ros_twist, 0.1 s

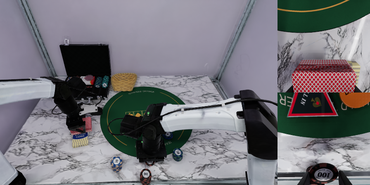R 121 -55 53, -1 -2 -100, 5 -100 2, 39. L 277 246 58, 5 -18 -98, -96 -26 0, 62. Camera -160 -6 637, 76 0 -65, 0 -100 1

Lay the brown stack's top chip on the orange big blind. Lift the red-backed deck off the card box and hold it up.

right_twist: {linear: {x: 0.062, y: -0.024, z: -0.008}, angular: {x: 0.00, y: 0.01, z: -0.29}}
right_gripper: {position: 0.036}
left_twist: {linear: {x: 0.080, y: -0.050, z: 0.026}, angular: {x: -0.01, y: -0.03, z: 0.31}}
left_gripper: {position: 0.057}
